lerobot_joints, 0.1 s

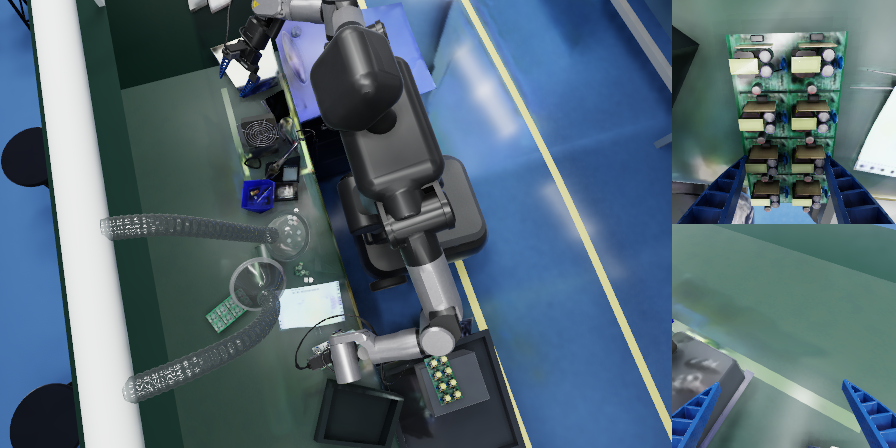R joints 9 -58 -16 -63 60 -60 -1, 346 -513 179, 70 39 -59, 50 -87 1, 102. L joints 7 64 -9 -92 -119 -70 -101, 222 477 55, 0 0 -100, 15 -99 0, 62. Camera 217 368 1385, -7 -23 -97, -96 28 0
{"right_j1.pos": 9.1, "right_j2.pos": -57.8, "right_j3.pos": -15.7, "right_j4.pos": -63.2, "right_j5.pos": 59.6, "right_j6.pos": -60.1, "right_j7.pos": -0.7, "right_grip.pos": 100, "left_j1.pos": 6.5, "left_j2.pos": 64.0, "left_j3.pos": -8.6, "left_j4.pos": -91.6, "left_j5.pos": -118.7, "left_j6.pos": -69.8, "left_j7.pos": -100.8, "left_grip.pos": 61}

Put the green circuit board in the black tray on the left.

{"right_j1.pos": 9.1, "right_j2.pos": -57.8, "right_j3.pos": -15.7, "right_j4.pos": -63.2, "right_j5.pos": 59.6, "right_j6.pos": -60.1, "right_j7.pos": -0.7, "right_grip.pos": 100, "left_j1.pos": 8.0, "left_j2.pos": 66.0, "left_j3.pos": -6.8, "left_j4.pos": -94.4, "left_j5.pos": -117.3, "left_j6.pos": -71.0, "left_j7.pos": -101.9, "left_grip.pos": 21}
